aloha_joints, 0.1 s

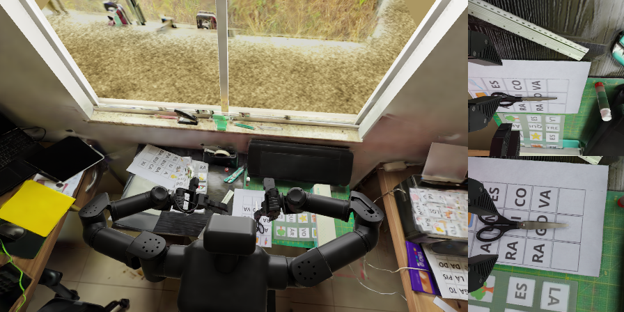R joints -94 -64 111 -135 -158 19 -67, 271 -156 84, -3 9 -100, 10 -99 -9, 55. L joints -67 74 -92 -127 145 29 21, 293 47 97, 0 -75 -66, 1 -66 75, 43. Camera -91 -24 1310, 50 3 -87, 8 -100 1
[-1.172, 1.292, -1.611, -2.210, 2.538, 0.499, 0.363, 0.40, -1.639, -1.122, 1.938, -2.361, -2.763, 0.332, -1.169, 0.51]

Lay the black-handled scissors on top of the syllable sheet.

[-1.253, 1.367, -1.563, -2.263, 2.650, 0.560, 0.480, 0.40, -1.719, -1.306, 1.893, -2.354, -2.831, 0.522, -1.112, 0.63]
